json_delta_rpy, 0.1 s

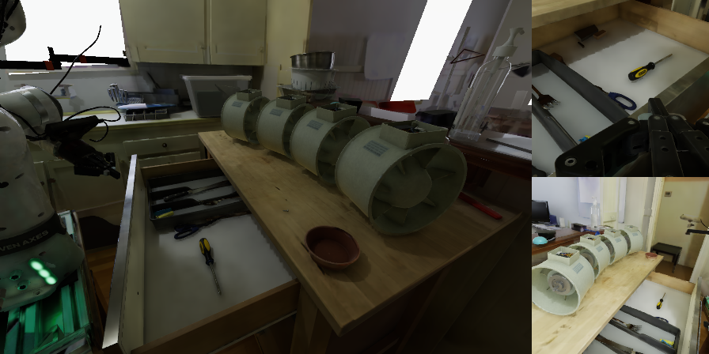R 193 144 13, 50 -77 -40, -84 -54 -1, 0. Camera 141 -597 321, 60 66 -45, 75 -66 3

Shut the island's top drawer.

{"arm": {"position": {"x": -2.6, "y": 4.5, "z": -7.6}, "rotation": {"roll": 0.2, "pitch": -0.1, "yaw": 1.8}}}
